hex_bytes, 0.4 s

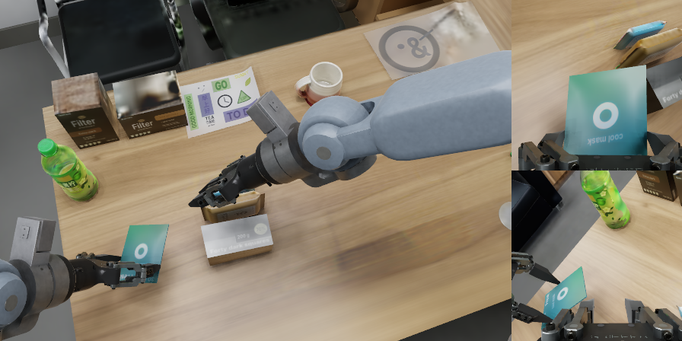R -99 710 289, -69 72 -2, 42 43 80, 33. L -210 789 195, 41 84 34, 91 -34 -25, 88. Camera 899, 0 90 43, 100 0 0

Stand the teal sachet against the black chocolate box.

8607097D086E9EAAF8B0195189C78D73899857B43A
